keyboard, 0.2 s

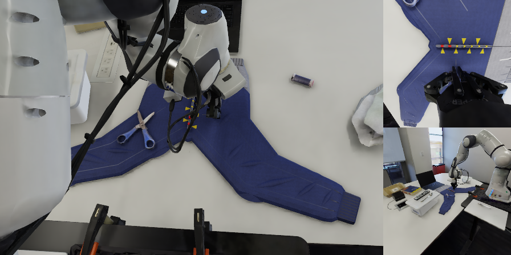R -40 822 546, -1 100 0, 15 0 99, 12. Camera 850, -11 85 52, 99 13 0

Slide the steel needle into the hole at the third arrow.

> r1
